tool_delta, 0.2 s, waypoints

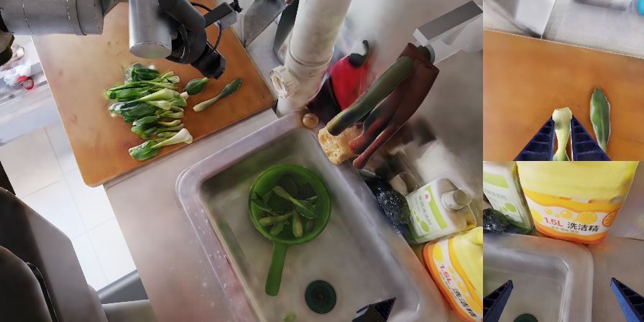R 273 602 -59, 63 59 50, 63 -1 -78, 103. L -54 704 488, 37 88 29, 63 0 -78, 18. Camera 854, 0 94 34, 100 0 0

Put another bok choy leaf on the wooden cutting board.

L499502507500500500496
